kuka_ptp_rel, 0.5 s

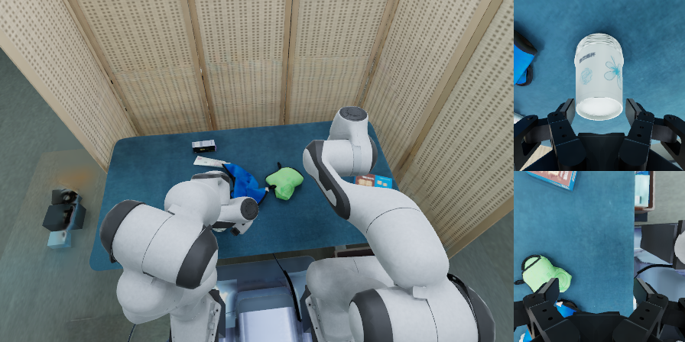R joints 0 -40 0 -153 0 113 45, 336 -252 320, 1 1 -100, -100 1 -1, 85. L joints 22 -13 -49 -166 63 152 0, 337 170 104, 37 44 -82, -77 64 0, 59. Camera -194 5 1187, 56 -1 -83, -5 -100 -2

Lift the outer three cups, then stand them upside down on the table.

L: PTP_REL {A1 -0.37, A2 5.04, A3 1.23, A4 1.43, A5 7.09, A6 -2.54, A7 -6.07}
L: GRIP(59.0)
